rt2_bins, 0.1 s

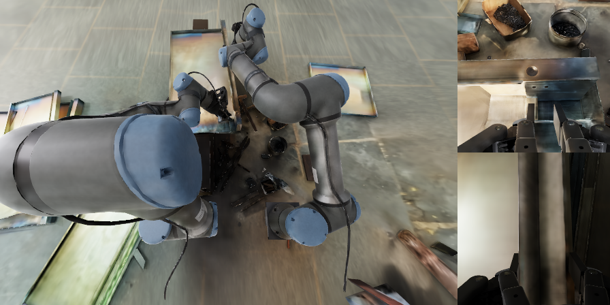R 897 22 282, 29 39 -87, 12 -92 -37, 51. L 505 12 268, 6 -58 -81, -100 -9 0, 21. Camera 65 13 948, 33 0 -94, 1 -100 1

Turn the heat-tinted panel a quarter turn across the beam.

0 128 128 128 128 128 128 225 124 126 126 136 128 130 194
